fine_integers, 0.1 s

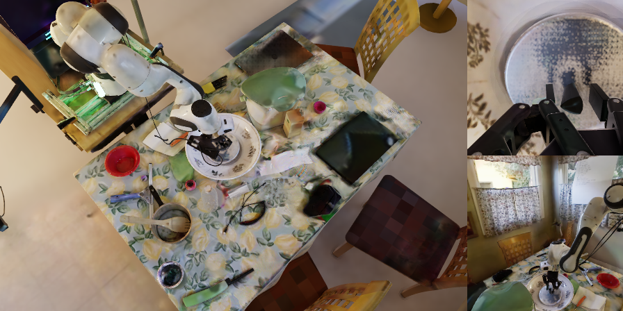R 554 111 62, 6 19 -98, -99 -14 -9, 42. Camera 1058 -374 1369, -29 33 -90, 75 66 0
55425,11126,6245,-22349,19314,1219,4169

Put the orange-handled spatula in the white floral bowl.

55546,11220,6482,-22283,19261,1243,4238
